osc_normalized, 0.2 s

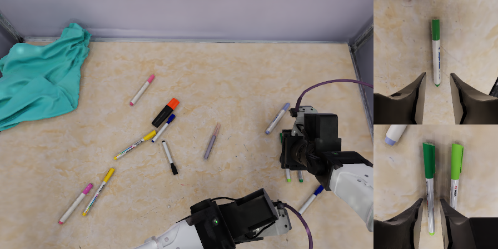R 346 -295 17, 44 1 -90, 1 -100 0, 26. L 171 -112 63, 7 -39 -92, -99 -17 0, 32. Camera 163 -17 747, 36 1 -93, 1 -100 -1

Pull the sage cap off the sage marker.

[-0.002, 0.009, 0.108, 0.005, 0.001, 0.009, 0.39, 0.000, -0.001, 0.003, 0.000, 0.000, 0.000, 0.27]
